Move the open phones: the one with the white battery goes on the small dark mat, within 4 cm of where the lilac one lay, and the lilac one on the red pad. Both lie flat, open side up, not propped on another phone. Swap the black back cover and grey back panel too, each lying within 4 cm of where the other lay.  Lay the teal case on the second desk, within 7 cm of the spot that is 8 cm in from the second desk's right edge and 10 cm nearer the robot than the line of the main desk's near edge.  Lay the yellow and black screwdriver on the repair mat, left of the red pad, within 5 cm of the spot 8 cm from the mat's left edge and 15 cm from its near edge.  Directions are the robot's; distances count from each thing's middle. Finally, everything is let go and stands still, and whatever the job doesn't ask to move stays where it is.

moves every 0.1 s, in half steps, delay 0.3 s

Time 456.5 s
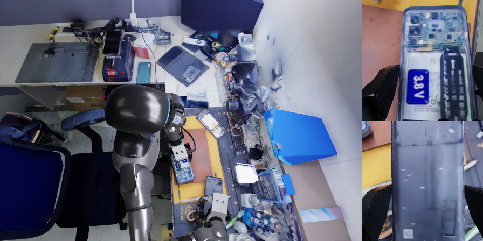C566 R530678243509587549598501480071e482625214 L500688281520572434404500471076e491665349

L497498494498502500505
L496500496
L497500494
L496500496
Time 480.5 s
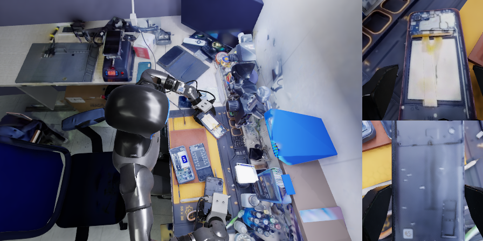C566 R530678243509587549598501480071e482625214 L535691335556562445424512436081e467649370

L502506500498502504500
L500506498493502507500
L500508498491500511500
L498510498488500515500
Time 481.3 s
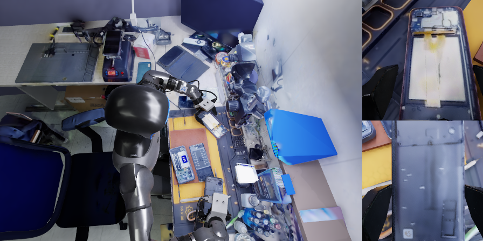C566 R530678243509587549598501480071e482625214 L536692336552562441423504436081e469650370

L496504496498502502460
L496504496498502502460
L498502496500500500460
L498504498500500502460
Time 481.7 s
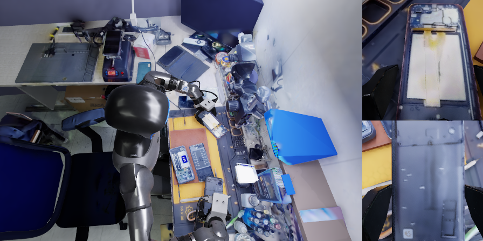C566 R530678243509587549598501480071e482625214 L536693336550562440423500436076e470650369

L496504496500500502460
L496502498
L496502498
hold
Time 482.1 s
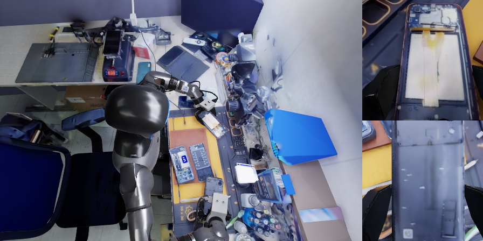C566 R530678243509587549598501480071e482625214 L536693335550562439423500436076e470650369

hold
hold
L500490502
L500480502
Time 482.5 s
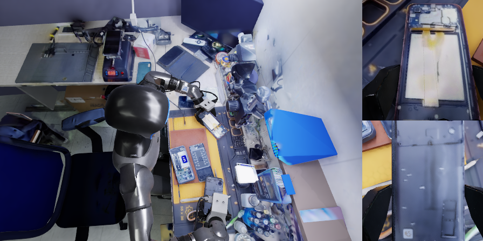C566 R530678243509587549598501480071e482625214 L536693335550562439423499436076e470650369

L500448502
L506416501
L511426495497502494490
L511456493497502492490
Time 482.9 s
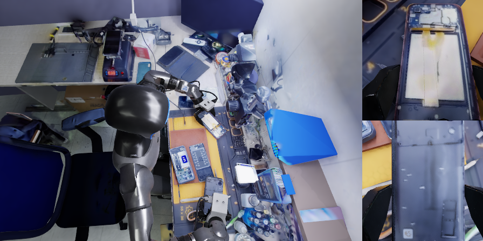C566 R530678243509587549598501480071e482625214 L534692336548565440423497436076e470648370

L510480497497500494490
L510484499499500494490
L510484499499500494490
L510484499499500492490
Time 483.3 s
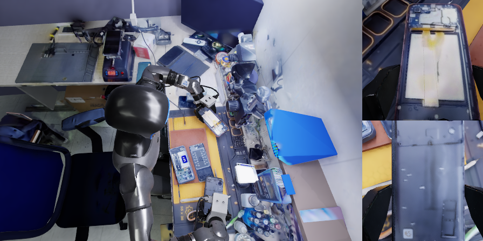C566 R530678243509587549598501480071e482625214 L534684335548564440423497436076e470644372

L508486499499502494490
L506490499
L504496500
hold
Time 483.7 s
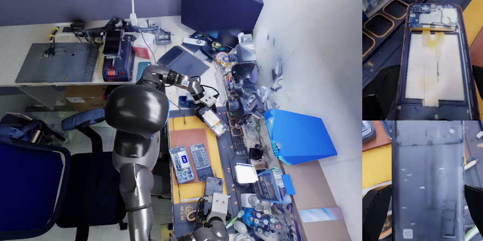C566 R530678243509587549598501480071e482625214 L535683335549562439423498436076e470644372

hold
hold
hold
hold
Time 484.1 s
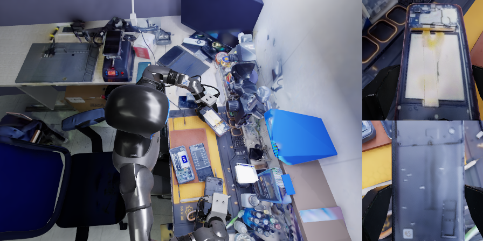C566 R530678243509587549598501480071e482625214 L536682335550562439423499436076e469644372

hold
L484500516502482500490
L470498533502466500490
L463492542500456498490
L476476542499456492490
L473478545499454492490
L471480549501454494490
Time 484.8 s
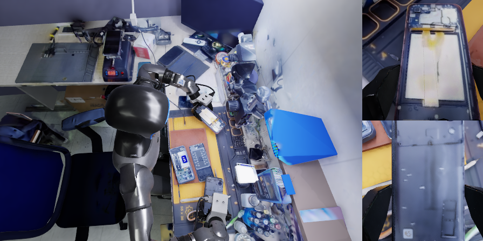C566 R530678243509587549598501480071e482625214 L530685341556565449434497425076e462642372

L466484553501454494490
L464486557502456496490
L460490560502454498490
L459492562502454498490
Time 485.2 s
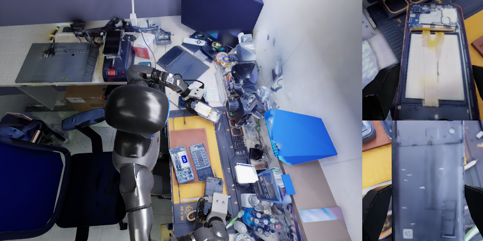C566 R530678243509587549598501480071e482625214 L524682349570563467458498409076e450642369

R509502529500490500490 L462494558502460498490
R518504556500480500490 L464498555502466500490
R525506573498474500490 L466498553502470500490
R521510572496474502490 L464498559500468500490
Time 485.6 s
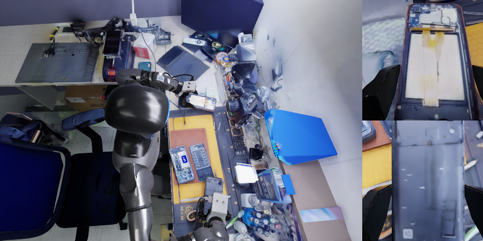C566 R530678244509586550598501481071e483626215 L517681360578562488485499401076e440642364

R521510571496474502490 L463500567500468502490
R521510569496474502490 L460502574502466502490
R519510568496474502490 L462502579502466502490
R517510570496474502490 L461502582500466502490
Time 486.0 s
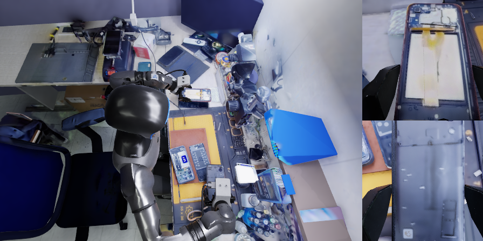C566 R535678259500586551600501499071e492631220 L512680370579561502503499400076e434642361

R519508572496474500490 L461502586500466502490
R514506544496484500490 L468502561500476504490
R511506545496482498490 L472502557502478504490
R508504559498478498490 L473502564502474504490
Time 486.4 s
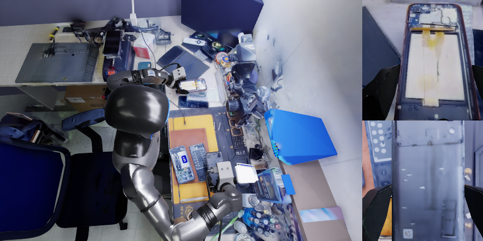C566 R538680272491586550599502515071e501634227 L507680383577561517522500402076e433642359

R510504581500470498490 L468504577500468504490
R506504577498472498490 L470504577500466504490
R502506577496470498490 L472504576500464504490
R496504576496470498490 L476502574502464504490
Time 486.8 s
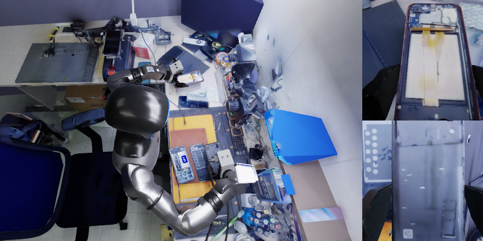C566 R539681285484586549596502529071e508636238 L504680395574561529537499407076e434643360

R488504575496472498490 L476502574502466504490
R482504573498472498490 L477502572502466504490
R477504572498472498490 L477504570500466504490
R473504572498472498490 L479506570500464504490
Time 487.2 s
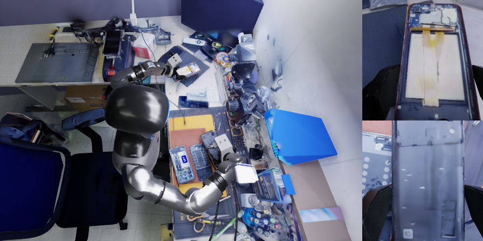C566 R538682298476586546590502543071e512637249 L502680405568561541552499415076e437644362

R469504569496474496490 L479510570500464504490
R468504561496476496490 L477512564499466506490
R480502540496482496490 L477514544499478508490
R487512525498488496490 L479528524499486508490
